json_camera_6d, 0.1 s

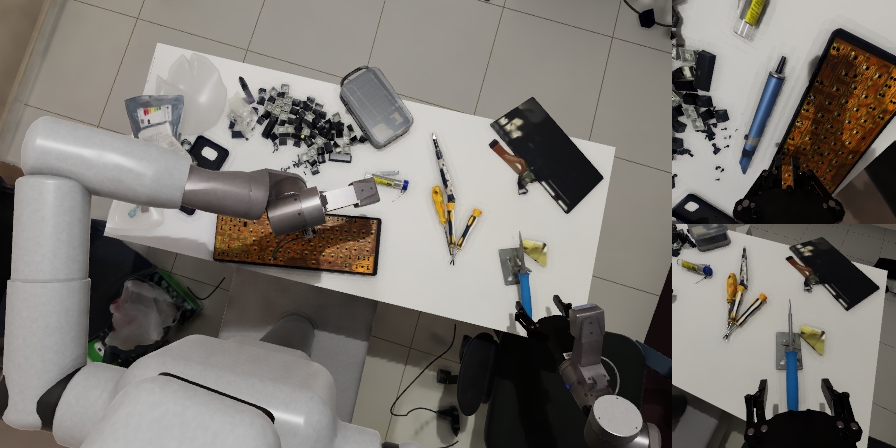R 403 161 921, -11 -60 79, 99 -17 1, 69. L -62 -18 979, 1 4 100, 28 96 -5, 12. Camera 1024, -1 -9 -100
{"right": {"position": [0.403, 0.161, 0.921], "rotation": [-0.128, -0.785, -0.607, 0.986, -0.168, 0.010], "gripper": 0.069}, "left": {"position": [-0.062, -0.018, 0.979], "rotation": [0.959, -0.283, 0.000, 0.283, 0.958, -0.047], "gripper": 0.012}}

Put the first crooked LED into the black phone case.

{"right": {"position": [0.403, 0.160, 0.911], "rotation": [-0.128, -0.785, -0.606, 0.986, -0.168, 0.009], "gripper": 0.070}, "left": {"position": [-0.062, -0.017, 0.982], "rotation": [0.954, -0.300, 0.006, 0.300, 0.953, -0.039], "gripper": 0.012}}
